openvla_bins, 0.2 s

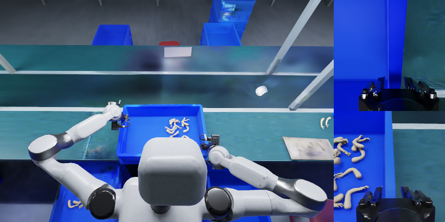R 252 210 1162, -1 -2 100, 100 -2 1, 40. L -302 60 1279, -1 17 99, -100 1 -1, 41. Camera 1165, 0 -57 -82

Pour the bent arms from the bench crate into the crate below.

128 130 130 128 128 128 115 128 129 130 128 127 128 116
